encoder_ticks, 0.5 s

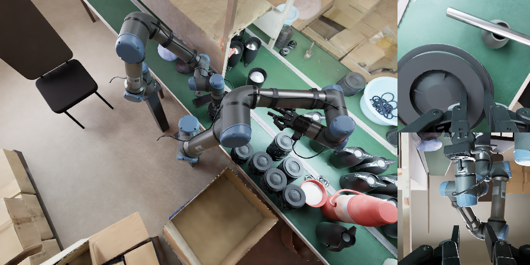R joints -133 -119 -60 -167 123 7, 303 -519 498, -22 95 -20, -97 -23 -1, 32. L joints -139 -105 -117 -41 91 12, 256 -236 166, 8 -9 -99, -88 -48 -3, 21. Camera -242 -622 1361, 23 27 -94, 76 -65 0
531,698,1362,151,3450,2124,32,470,849,722,1579,3079,2187,21

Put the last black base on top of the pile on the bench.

531,698,1362,151,3450,2124,31,469,865,712,1499,3099,2207,0
